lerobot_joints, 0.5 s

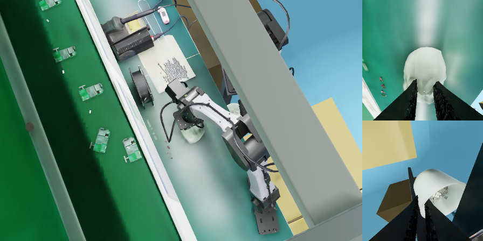R joints 110 96 29 -31 13 18, -16 -94 -51, 28 -7 -96, 96 7 27, 13. L joints -59 115 80 -53 0 14, 197 -64 33, 2 -3 -100, -96 -29 -1, 28. Camera 279 365 1438, -4 -30 -95, -99 16 -1
{"right_j1.pos": 110.5, "right_j2.pos": 96.4, "right_j3.pos": 28.5, "right_j4.pos": -31.3, "right_j5.pos": 13.3, "right_j6.pos": 17.6, "right_grip.pos": 14, "left_j1.pos": -58.6, "left_j2.pos": 114.8, "left_j3.pos": 80.4, "left_j4.pos": -53.4, "left_j5.pos": -0.2, "left_j6.pos": 14.4, "left_grip.pos": 29}

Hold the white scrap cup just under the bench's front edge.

{"right_j1.pos": 110.5, "right_j2.pos": 96.5, "right_j3.pos": 28.5, "right_j4.pos": -31.3, "right_j5.pos": 13.3, "right_j6.pos": 17.6, "right_grip.pos": 10, "left_j1.pos": -55.3, "left_j2.pos": 117.0, "left_j3.pos": 83.8, "left_j4.pos": -57.4, "left_j5.pos": -0.1, "left_j6.pos": 19.6, "left_grip.pos": 26}
